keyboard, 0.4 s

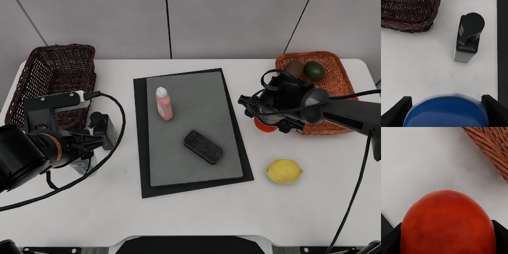R 210 602 367, 21 91 35, 87 -1 -50, 67. L -246 488 228, -13 88 47, 97 2 24, 59. Camera 688, 0 87 49, 100 0 0

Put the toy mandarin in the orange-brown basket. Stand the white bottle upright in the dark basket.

R> x40 L> x40
